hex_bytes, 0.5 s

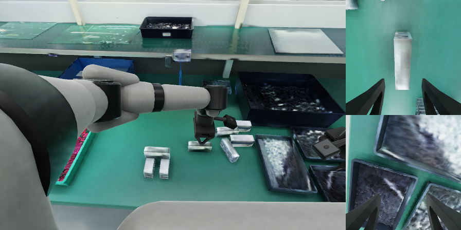R 483 475 269, 0 100 -1, -25 1 97, 55. L 107 529 396, -1 100 -2, -3 -2 -100, 46. Base. Camera 614, 0 72 70, 100 0 0

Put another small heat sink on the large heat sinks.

8008008008008008005F67E27CD9E98327FB8267CB800800800
